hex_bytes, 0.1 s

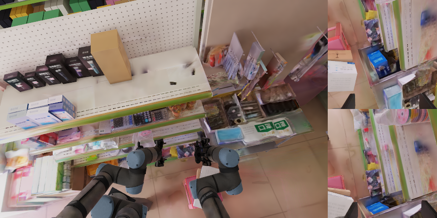R 114 1074 260, -29 90 33, 0 -34 94, 88. L -89 1074 259, 36 88 32, 0 -34 94, 88. Camera 868, -8 89 44, 100 9 0

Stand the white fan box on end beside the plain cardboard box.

7D17CE82381B7FD8190007F57D983A81C7FC804000
